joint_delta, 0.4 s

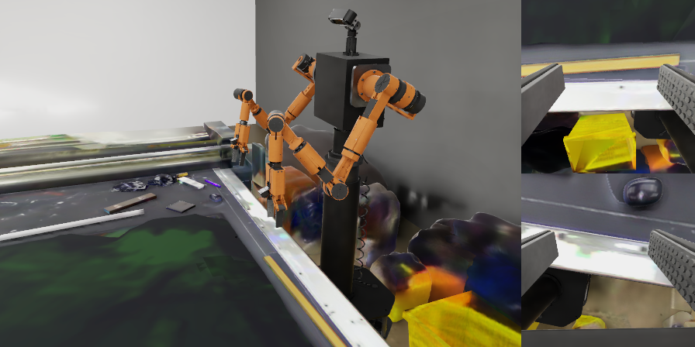R joints 123 -72 -91 -109 30 129 3, 385 -324 194, 19 10 -98, 20 -98 -6, 72. L joints -119 -87 104 -111 -12 137 -20, 451 407 239, 1 2 -100, 0 -100 -2, 73. Torso joints 60. Base. Camera 900 1680 899, -28 -90 -34, -95 30 0

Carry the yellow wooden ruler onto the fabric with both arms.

R537361297687478392382500 L500500499500500500500500 B500500500
